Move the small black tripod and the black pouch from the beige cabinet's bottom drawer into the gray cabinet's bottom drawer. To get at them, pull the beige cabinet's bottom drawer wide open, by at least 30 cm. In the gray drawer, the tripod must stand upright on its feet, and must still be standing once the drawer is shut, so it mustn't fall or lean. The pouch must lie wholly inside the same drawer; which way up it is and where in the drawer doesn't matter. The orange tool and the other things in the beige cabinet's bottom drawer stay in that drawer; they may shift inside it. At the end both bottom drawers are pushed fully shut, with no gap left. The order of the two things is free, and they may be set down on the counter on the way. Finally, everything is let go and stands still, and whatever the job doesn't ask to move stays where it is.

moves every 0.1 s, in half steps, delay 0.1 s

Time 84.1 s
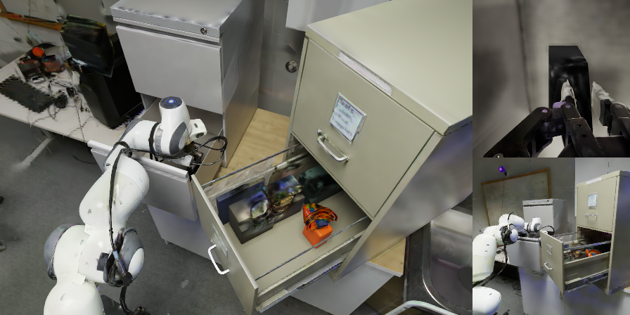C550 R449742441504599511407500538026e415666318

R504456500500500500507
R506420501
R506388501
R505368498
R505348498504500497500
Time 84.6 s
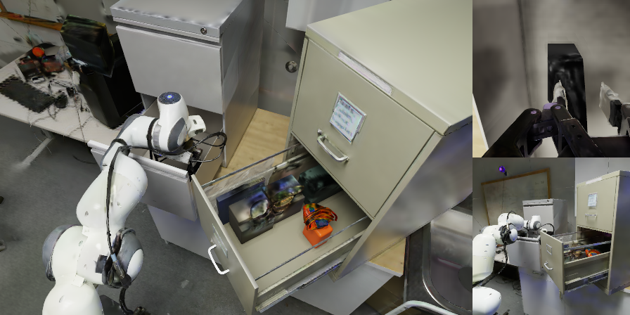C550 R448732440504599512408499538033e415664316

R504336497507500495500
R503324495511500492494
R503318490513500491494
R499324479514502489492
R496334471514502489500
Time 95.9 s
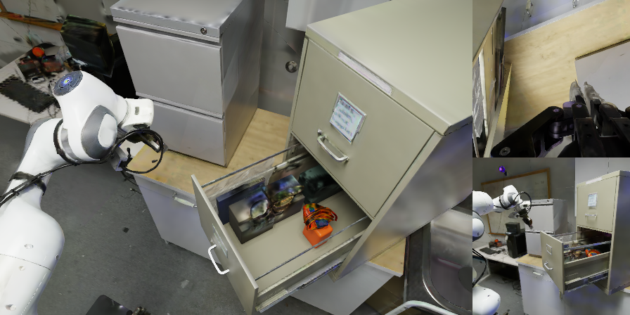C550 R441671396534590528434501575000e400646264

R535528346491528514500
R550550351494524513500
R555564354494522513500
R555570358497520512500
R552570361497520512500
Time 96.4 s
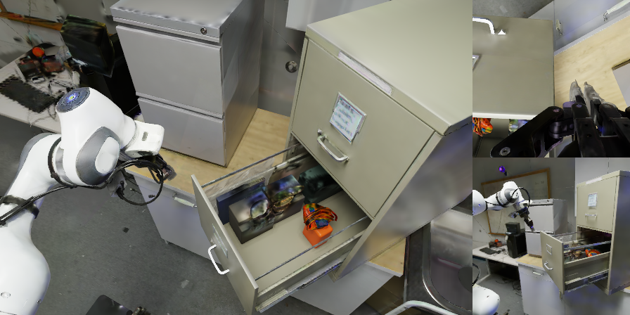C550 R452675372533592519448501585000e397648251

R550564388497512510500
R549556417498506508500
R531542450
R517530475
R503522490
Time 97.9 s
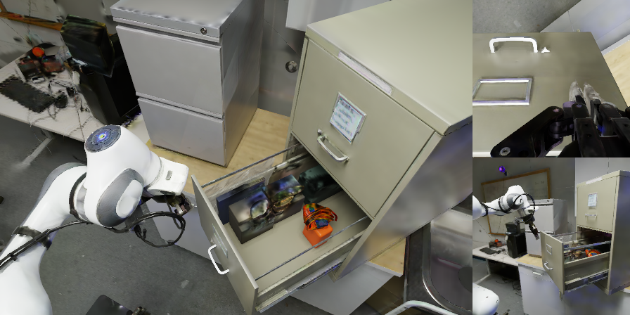C550 R461684357530594516453501588000e394651240

hold
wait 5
R515500510
R527502518
R540502524
R546500529
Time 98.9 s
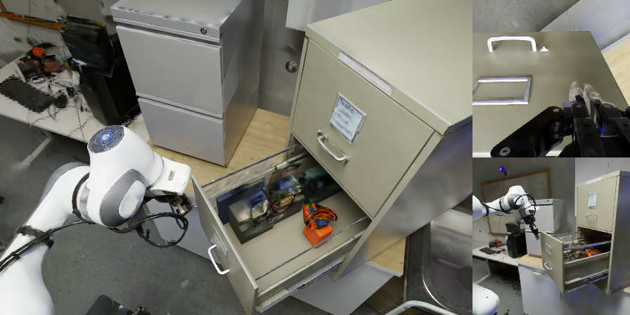C550 R463685358530594517452499588000e395650242

R559496535
R568494542
R581492548500502496500
R598490554502502492500
R595490553502502492500
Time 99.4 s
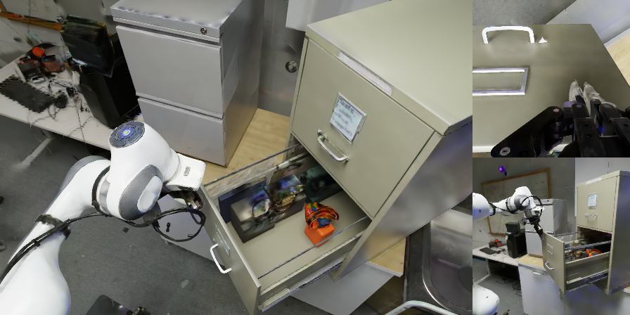C550 R470686362528595516452499588000e398649247

R608490561505502485500
R619490567508502479500
R628488571509502473500
R609488559507500477500
R613488561507500477500
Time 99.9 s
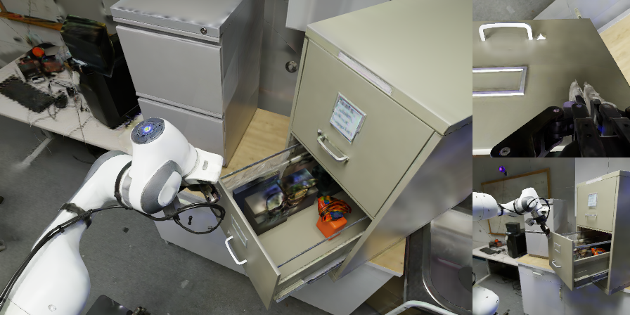C550 R483686369534592520453498588000e402647253

R614486562508500475500
R622486566509502473500
R604484555508502475500
R610484558508502475500
R614482562509502473500
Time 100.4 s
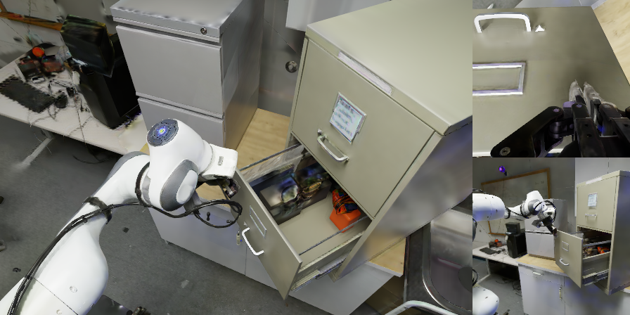C550 R495686375541588524453498588000e404647259

R622482566509500471500
R604482557507500477500
R609480559508502475500
R614480562508502475500
R622478566509502473500
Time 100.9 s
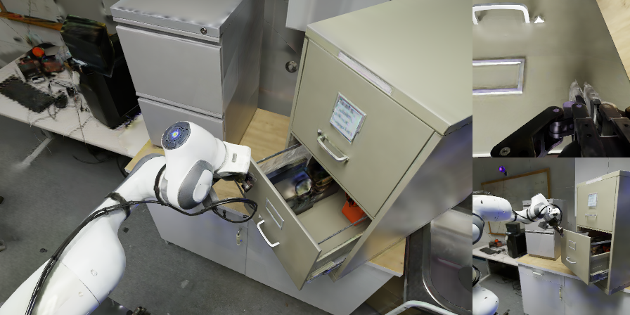C550 R509687382550582529452498588000e408646266

R626478570508502475500
R630478572506502478500
R626478570502500481500
R622478568501500485500
R610478562502500487500
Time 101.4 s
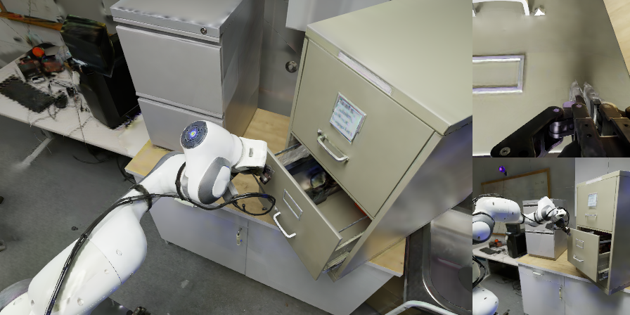C550 R523687390555577531452499588000e414648276

R597478556503502490500
R589478550503502490500
R580478546503500490500
R573478542503500493500
R568478539503500493500
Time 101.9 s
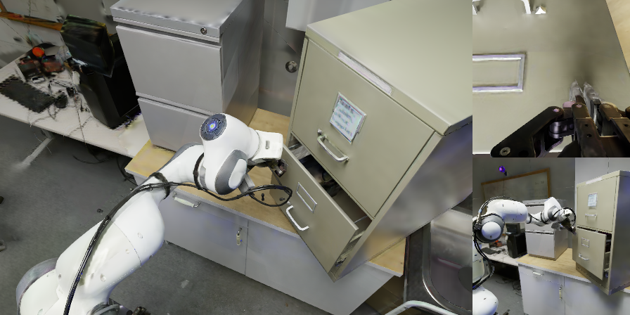C550 R533687395556577531453500588000e419650285

R562478537503500493500
R557478534502500492500
R555478533502500492500
R551478532502502492500
R551478532503502493500
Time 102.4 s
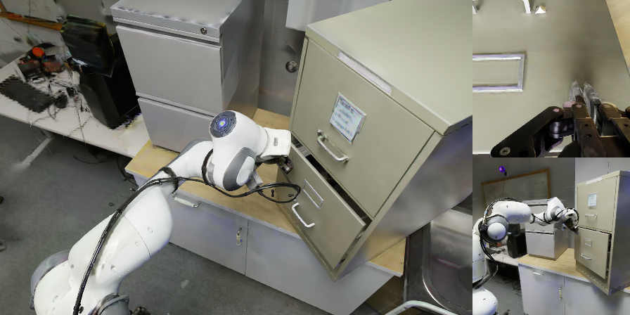C550 R538687398557576531452500588000e422652289

R551478532503502493500
R550478531503500495500
R550478531501500494500
R544478528501500494500
R544478528501502494500
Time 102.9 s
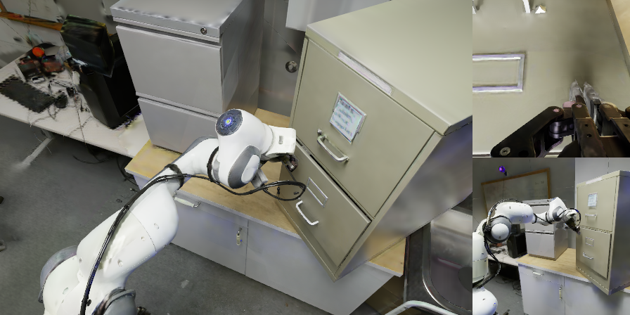C550 R541687399557576531452500588000e424653292

R544478528503502495500
R541478526
R536480522503500495500
R532480520501500494500
R529480518
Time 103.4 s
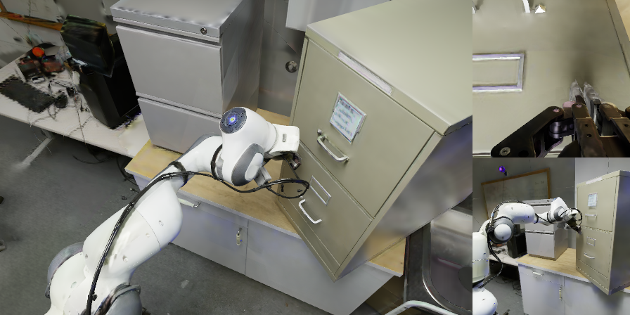C550 R543687401557576531453500588000e425654294

R527480518
R527480518
R527480518
R527480518
R527480518
R527480518
R527480518
R527480518
R527480518
R527480518
R495474506502502496520
R462468495502502496520
R430464484501502498537
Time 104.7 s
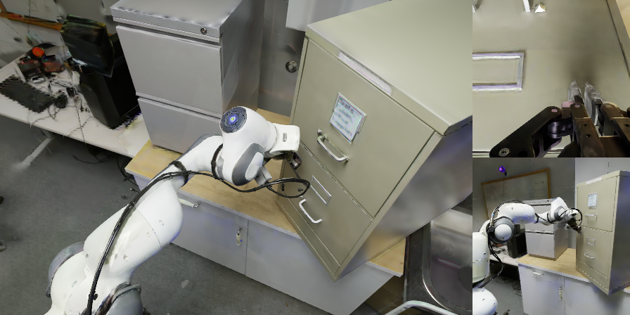C550 R543686401557576531452500588012e424654293

R403466471500502500528
R384474455498502504539
R374480443496504505531
R369486436495504506540
R367488435495504506533
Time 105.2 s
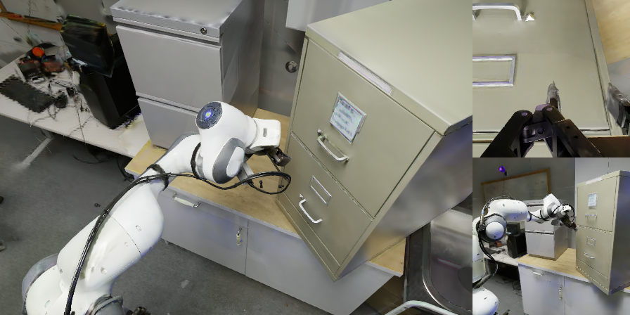C550 R529679400558575533451500587050e419650286

R402496446496504505524
R437502456496504503516
R467508466496506503507
R484512474496506500500
R489510481496506500500
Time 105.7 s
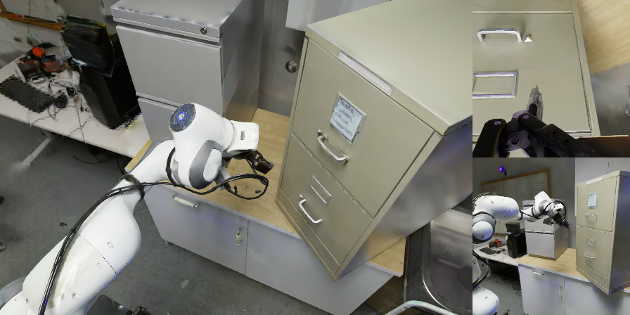C550 R516677395556576533450499587079e412647276

R490506484496506500500
R489502486
R490496488
R495496493
R498498495
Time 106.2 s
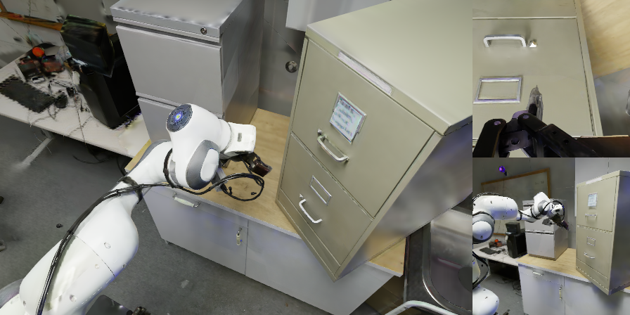C550 R514678393557577530453500588079e412647275

hold
R504502500
R504502502
R504500502
R503500504
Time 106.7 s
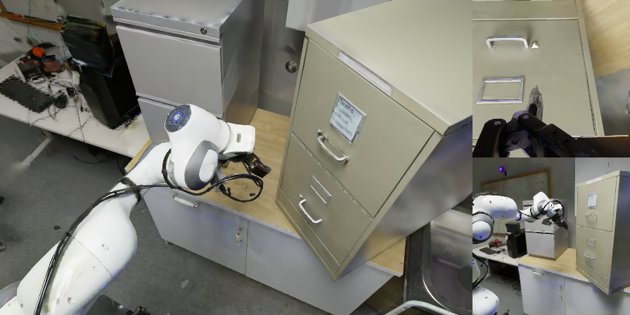C550 R514678392557577530453501588079e411647274

R503500504
R503500504
R503500504
R503500504
R503500504
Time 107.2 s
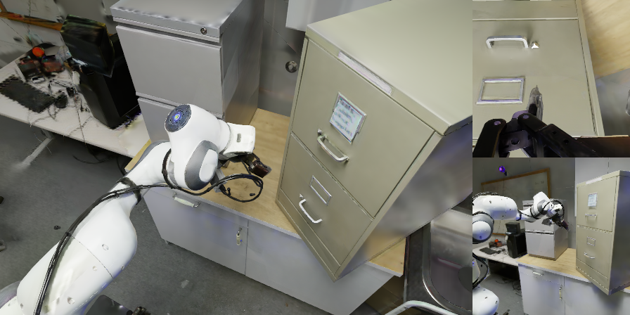C550 R514678392557577530453501588079e411647274

R503500504
R503500504
R503500504
R503500504
R503498504
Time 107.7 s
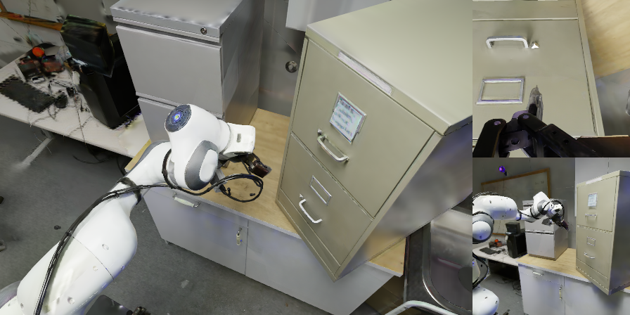C550 R514678392557577530453501588079e411647274

R503498504
R501498503
R501496503
R501496503
done
